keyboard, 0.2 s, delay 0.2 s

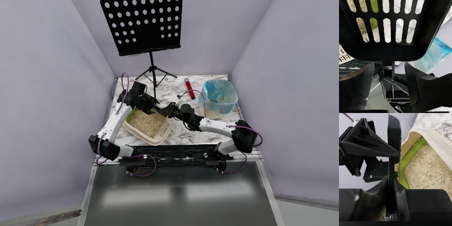R -70 708 401, -81 11 57, 39 84 39, 12. L -106 712 427, 36 85 38, 45 -52 73, 59. Camera 961, -2 88 47, 100 2 0

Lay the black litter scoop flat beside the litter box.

R> x12 L> r1 s1 x53
